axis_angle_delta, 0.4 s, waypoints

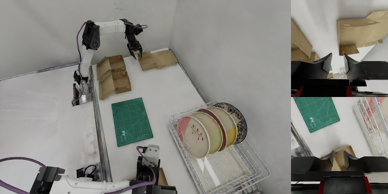R 283 -322 158, 30 61 -74, 90 -44 1, 35. L 452 441 104, 22 -1 -98, 98 1 22, 44. Camera 253 -375 825, 16 51 -84, 95 -30 0

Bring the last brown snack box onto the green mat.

right position: 0.0 0.0 0.0; rotation: -0.13 -0.25 -0.96 0.1; gripper: 3.6
left position: 0.7 0.0 -3.8; rotation: -0.96 0.27 -0.03 0.5; gripper: 3.9
